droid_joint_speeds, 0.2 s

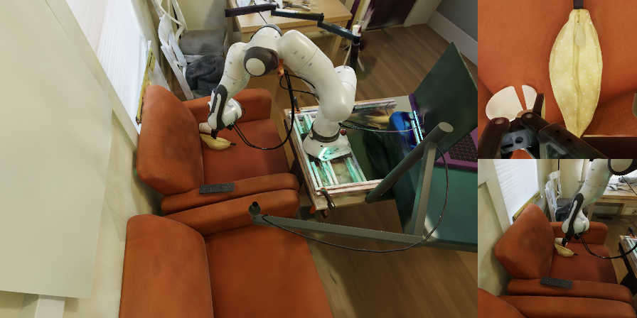R joints -26 53 -1 -117 28 178 -27, 472 -293 139, 10 -6 -99, 46 89 0, 88. Camera 470 644 1278, -7 -54 -84, -99 14 0

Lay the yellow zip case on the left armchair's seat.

[-0.09, 0.37, 0.07, 0.31, -0.03, 0.08, -0.06, 0.00]
